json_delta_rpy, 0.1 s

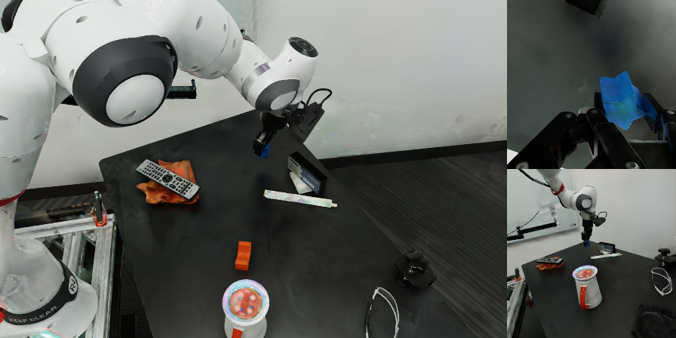R 516 349 80, -20 17 -97, -65 -76 1, 43. Camera 342 -359 784, 14 66 -74, 98 -20 0

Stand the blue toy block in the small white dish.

{"arm": {"position": {"x": -0.5, "y": 0.4, "z": 0.0}, "grip": 0.04}}
